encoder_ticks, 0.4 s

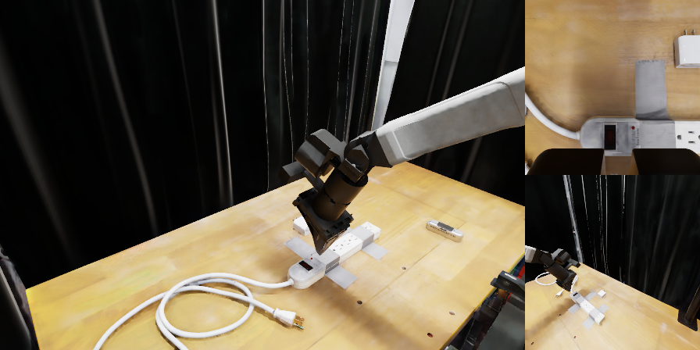R joints 11 130 95 -29 5 10, 485 89 96, 45 -1 -90, 0 -100 1, 0. Camera 153 521 543, 68 -57 -47, -64 -77 1
2177,3527,3131,1717,2109,2160,0

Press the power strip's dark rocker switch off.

2178,3580,3130,1817,2096,2162,0
